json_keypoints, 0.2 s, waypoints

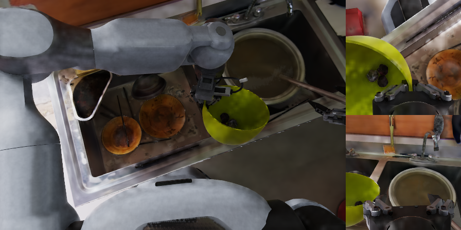R 300 -445 228, 74 31 -60, 39 -92 0, 90. L 330 -128 100, -20 -4 -98, 32 94 -10, 7. Camera 117 0 814, 27 -3 -96, -11 -99 0
{"right": {"points": [211.3, -482.6, 299.5, 278.7, -394.7, 227.8, 321.2, -495.9, 227.7]}, "left": {"points": [353.4, -124.0, 217.7, 334.2, -116.0, 98.8, 325.6, -141.0, 101.4]}}

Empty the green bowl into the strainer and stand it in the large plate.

{"left": {"points": [353.6, -123.7, 232.4, 333.3, -118.7, 113.8, 326.8, -137.5, 115.8]}}
